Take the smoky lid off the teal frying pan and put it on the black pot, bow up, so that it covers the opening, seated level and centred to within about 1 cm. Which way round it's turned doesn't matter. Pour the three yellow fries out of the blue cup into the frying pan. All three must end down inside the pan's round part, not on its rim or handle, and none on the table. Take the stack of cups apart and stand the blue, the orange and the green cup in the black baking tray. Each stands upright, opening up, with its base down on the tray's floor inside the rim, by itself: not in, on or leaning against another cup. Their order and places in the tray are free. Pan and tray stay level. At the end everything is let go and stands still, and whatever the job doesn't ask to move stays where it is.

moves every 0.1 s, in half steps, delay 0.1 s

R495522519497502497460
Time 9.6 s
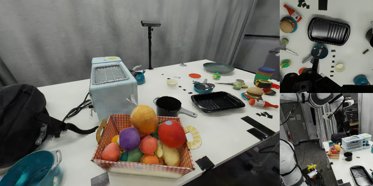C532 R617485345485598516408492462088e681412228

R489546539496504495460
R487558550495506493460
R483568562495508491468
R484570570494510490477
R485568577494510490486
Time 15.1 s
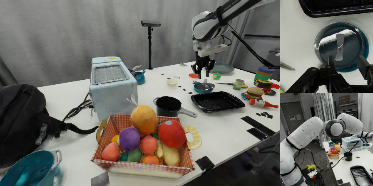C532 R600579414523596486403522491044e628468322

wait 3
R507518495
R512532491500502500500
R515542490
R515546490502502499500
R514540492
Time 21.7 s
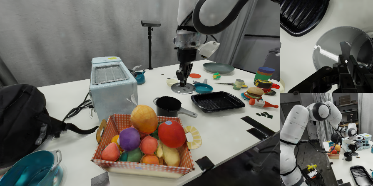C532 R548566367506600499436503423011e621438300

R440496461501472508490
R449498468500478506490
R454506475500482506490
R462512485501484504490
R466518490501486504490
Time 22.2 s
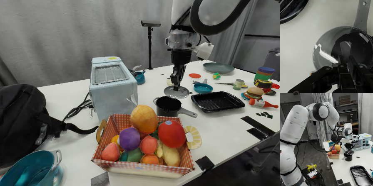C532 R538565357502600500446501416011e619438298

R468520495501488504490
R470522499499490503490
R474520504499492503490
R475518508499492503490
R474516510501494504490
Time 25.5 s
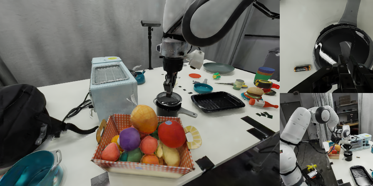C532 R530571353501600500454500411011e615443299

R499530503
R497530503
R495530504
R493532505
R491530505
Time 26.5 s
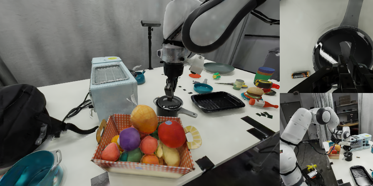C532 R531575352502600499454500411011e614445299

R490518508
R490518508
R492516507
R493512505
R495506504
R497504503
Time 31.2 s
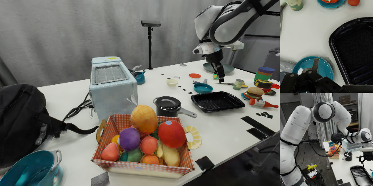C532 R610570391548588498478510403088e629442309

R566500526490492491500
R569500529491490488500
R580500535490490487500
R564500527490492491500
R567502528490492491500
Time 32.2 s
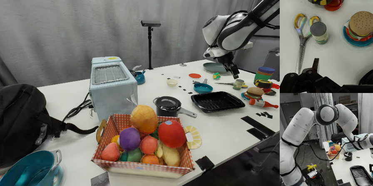C532 R637572404561579499487509401088e632447315

R580502535490490487500
R565504528490492491500
R567504528490492491500
R570504531489492489500
R581504537490492487500
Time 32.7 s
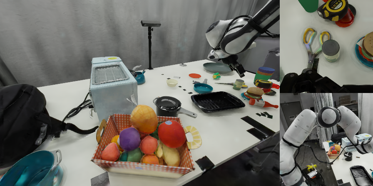C532 R650572410568573501492508401088e633451318

R565504528492494490500
R567506530490494491500
R571506533490492491500
R581506537489492489500
R565508528490494491500
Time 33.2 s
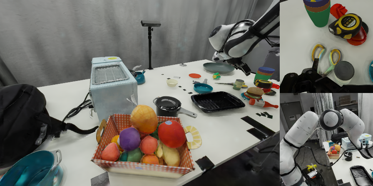C532 R663572416574567502497507400088e635456321

R568510531490494491500
R571510534492492490500
R577510537492492490500
R565510530491492493500
R561510524492494495500
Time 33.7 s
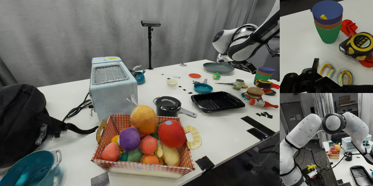C532 R677573422580560504501504400088e637461324

R552510518492494497500
R549508515493494498500
R543508511494494500500
R538508509494496502500
R533508507494496502500
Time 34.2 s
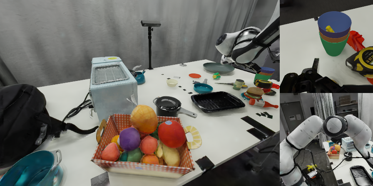C532 R686573425583556505504503400088e639464326

R527508504494496502500
R526508505493496503500
R525510503493498503500
R526510505493498503500
R521510505495498504500
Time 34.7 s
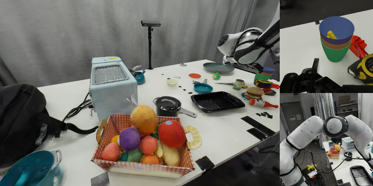C532 R690573426584555505505502400088e640465327

R516510502495498504500
R511508502495498504500
R509508501495498504500
R506508500496498506500
R506508500494498507500
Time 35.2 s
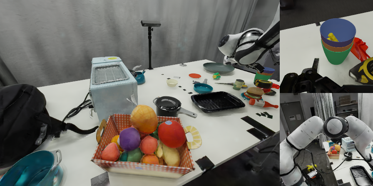C532 R691573427584554506505502400088e641466327

R506508500496500506500
R505506496495500504500
R499504496
R495502498
R493500498
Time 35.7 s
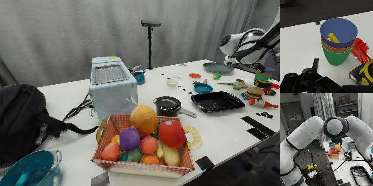C532 R693574427583556505506500400088e642466327

R495498498
hold
R500498496
R502498495
R502498495
R500498496
R500498496
R500498496
R500498496
R529500504
R558500512
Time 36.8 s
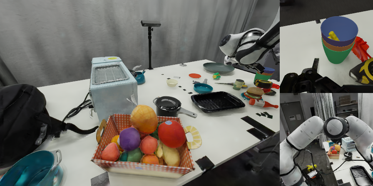C532 R692574427583556505506500400088e643466328

R574502519
R579502521
R569504523
R555508519
R538508520504494499500
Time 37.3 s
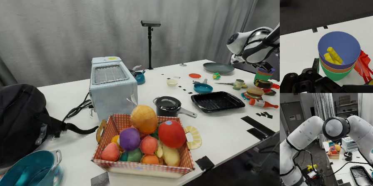C532 R705574427582557502503499400088e648466329

R529508519504494499500
R526508518503494497500
R526508518501494497500
R522510517501494497500
R522510517503494497500
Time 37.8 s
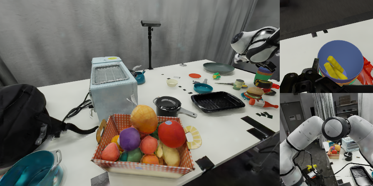C532 R710573427582558502503499400088e650466329

R522508517503492497500
R524508517503492497500
R521508515502492495500
R517508515500494496500
R510508513500492496500
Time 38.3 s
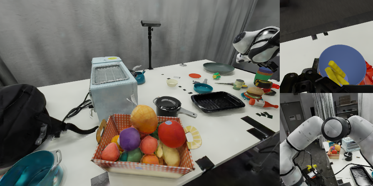C532 R713573428582558502503499400088e651466329

R508508514500492496500
R506508515503494497500
R506508515503494497500
R505508513503494497500
R504504511
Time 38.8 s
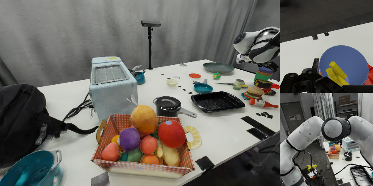C532 R714574428582557503505499400088e651466330

R501502508
R500498506
R499498503
hold
hold
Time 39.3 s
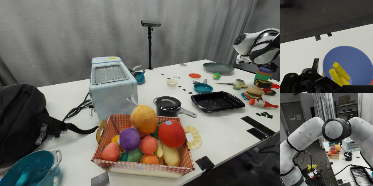C532 R714575430582557505506500400088e651467330

hold
hold
R499498498499500498460
R499498498499500498460
R499498498500500500460
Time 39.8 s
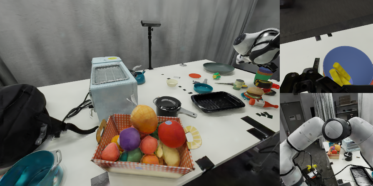C532 R714575430582556505506500400081e651467330

R499498498500500500460
R500482496500502500460
R499466492498500501460
R498434490
R496406489
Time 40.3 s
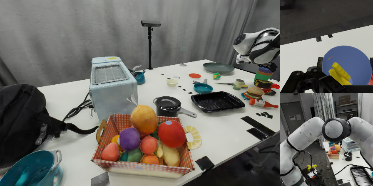C532 R714573430583556506506501400077e651466329

R495378481
R494360472
R470364462492500507490
R446374455489498515490
R420422449486494520490
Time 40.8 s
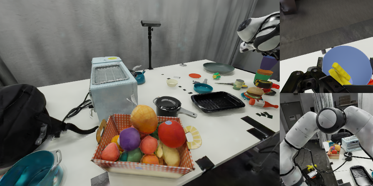C532 R713553432583556508507503400077e650455325

R402466446484494525490
R394500443484494530490
R417510446486496525490
R419512452486494525490
R416512455487494527490
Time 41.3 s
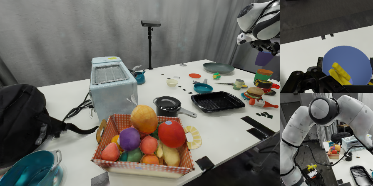C532 R698548429576565509511501401077e649445320

R404514458486492529490
R420508465489492526490
R418508465489492526490
R413510465489490528490
R405512464488490530490
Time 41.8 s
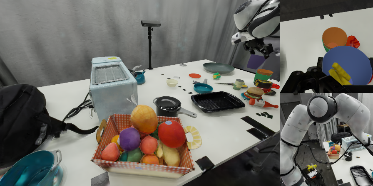C532 R684552425568573508515498401077e648442317

R420506467489492526490
R419506467489492526490
R417506468489490528490
R405510466488488530490
R424506470489490528490
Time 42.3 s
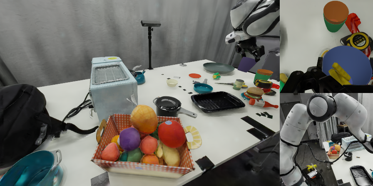C532 R668556422558581508519496402077e647440316

R421504468489490528490
R417506470490490530490
R408508467491490531490
R424504471491490527490
R422502470490490525490
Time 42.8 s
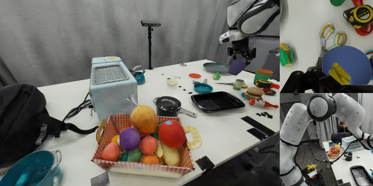C532 R653560419546589507524495403077e647439315

R417504470489490528490
R407506470490488530490
R423502474490490525490
R423502474491490527490
R417504474491490527490
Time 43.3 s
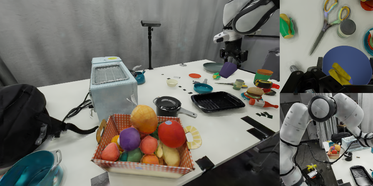C532 R638563416535594505529495404077e646439315

R408508474490488530490
R424506476492488524490
R420510477493488526490
R417512479491488527490
R406516479490488530490
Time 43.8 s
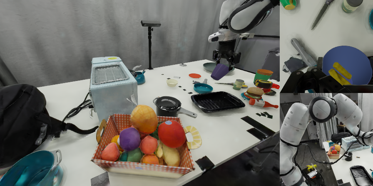C532 R624565413523597503534495406077e646440315

R423512483493490526490
R420512486493490526490
R414512488492488529490
R407514487492488529490
R418510493493490526490
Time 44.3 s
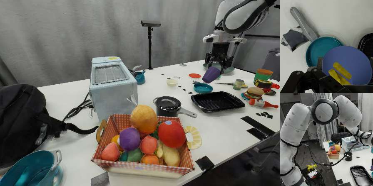C532 R610569408510600500539496408077e646441316

R426508497494490524490
R433506498495490521490
R438502501495492521490
R444500500495492519490
R451498502496492519490
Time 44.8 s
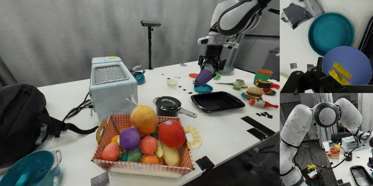C532 R598572406501600497542497409077e645444318

R458498503498494516490
R463496504497494514490
R465496503497494514490
R465494503497494514490
R467494502497494514490
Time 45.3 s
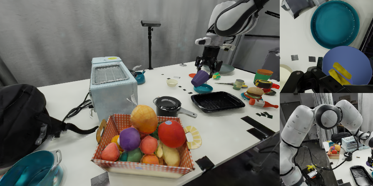C532 R593573406497600496543498410077e645446319

R471494503497494514490
R476492505498494511490
R481490505498494511490
R483490505500496511490
R483488505499496509490
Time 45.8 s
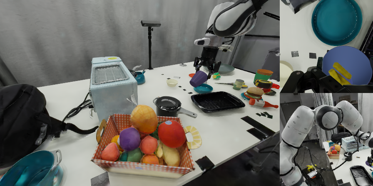C532 R591574405495600495544498410077e645447320

R484488504499496509490
R488490502498496507490
R493494503498498505490
R496498501
hold
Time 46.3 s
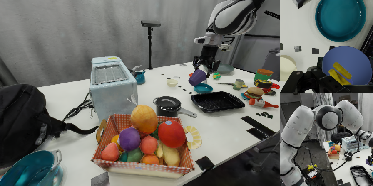C532 R589573406491599495545500411077e646447320

hold
hold
hold
hold
R503498497
hold
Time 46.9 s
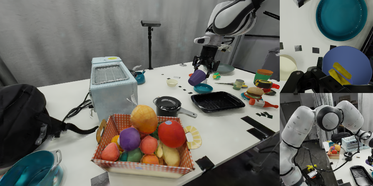C532 R589573406490599495545500411077e646447320

hold
hold
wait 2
R503508501497500508490
R504520500492500518490
R508536503486500531490
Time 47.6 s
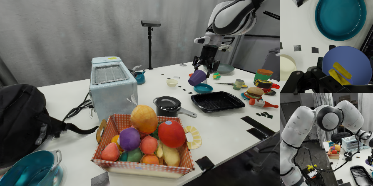C532 R589573406489599493545499411077e647448321

R511550506481500540490
R513556510480500542490
R508554514481500544490
R499540513487500533490
R494532513486498531490
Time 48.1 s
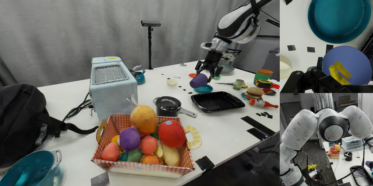C532 R592581405467593482545499411077e657455326

R491524510486498531490
R488516509489498526490
R494514511489500526490
R497514510487500528490
R499512509486500531490
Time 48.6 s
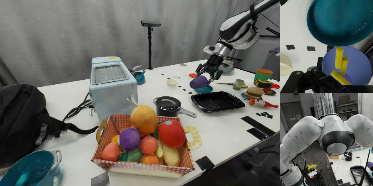C532 R592584406452584474546498411077e665465330

R502514510487500533490
R502512512487500533490
R501512513486502531490
R500510511486502531490
R498508511487500528490
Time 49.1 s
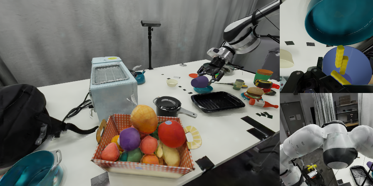C532 R594585406438571467546499411077e671475332

R500508511487500528490
R500508511487500528490
R498508511491502521490
R497510510495502515490
R496510506498502507490
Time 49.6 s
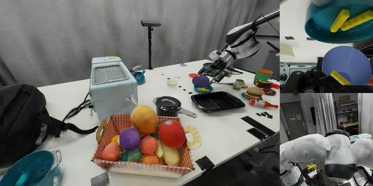C532 R594585407428557461546499411077e673486333

R495506504
R496504501
R498504501
R497504499
R499506498
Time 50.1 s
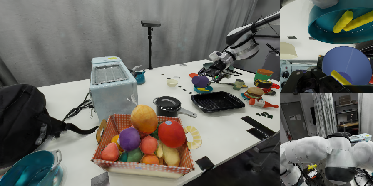C532 R594585408426556462546500411077e673488333

R499504498
hold
hold
hold
R501498502497500508490
R503496503493500516490
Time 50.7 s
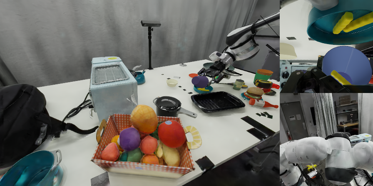C532 R594586408426555462546500411077e673490333

R504496505489500521490
R505498509487502527490
R504502509491502521490
R500504511494502513490
R495504510498502505490
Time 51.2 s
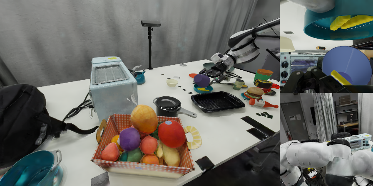C532 R595584407421544458547499412077e672498333

R493500509
R492498507
R493496505
R497498503
hold
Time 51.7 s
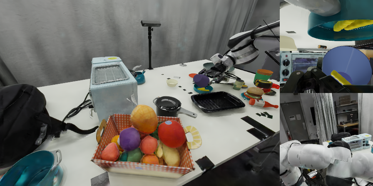C532 R594584409420542458547500411077e671501332

hold
hold
hold
hold
hold
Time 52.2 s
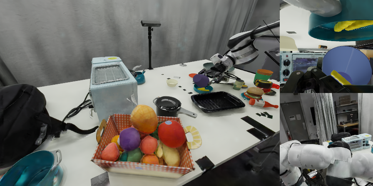C532 R594585409420542458546500411077e670502332

hold
R501492502498508505490
R501486504495518510490
R501482504493526516490
R504476500492530518490
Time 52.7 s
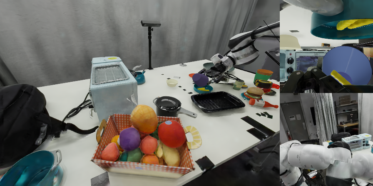C532 R594584410416539461542499409077e672501332

R507466495493526522490
R507460491494522524490
R504456488497516525490
R502456489497514525490e546470493
R500468489500510517490e531472497
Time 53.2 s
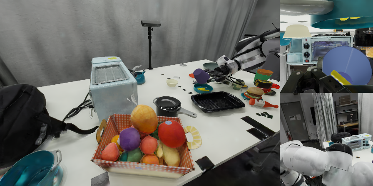C532 R595579412406522474526497403077e682500331

R498480488504504509490
R499490486
R501494485507498497490
R503496486507498495490
R503496486507498495490
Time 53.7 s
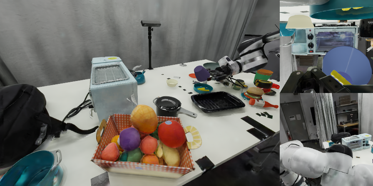C532 R594576412404515478522498403077e684499330

R503498486505498496490
R501500485
R496502484
R493504488
R493504494
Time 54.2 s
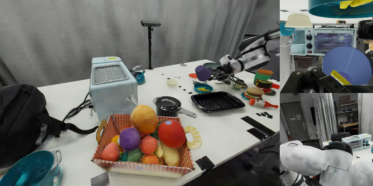C532 R595575411404517477523500403077e686496330

R496502500
hold
R500500504
R500500504
R500500504
R500500504
R500500504
R500500504
R500500504
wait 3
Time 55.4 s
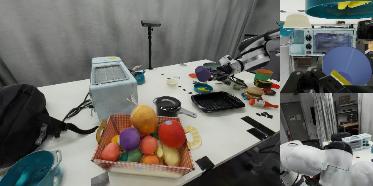C532 R595576410404517477523500403077e686495330

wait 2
R489464498
R481428496
R495460498
R516506496
R530542495
R513508489
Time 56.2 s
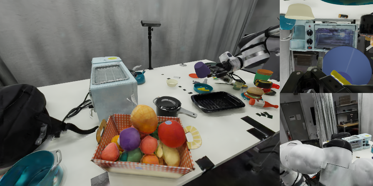C532 R593571412404516478523502403077e686493331

R489458487
R490466491
R501490491e498478501
R516520492e494496502
R520534490496498495490
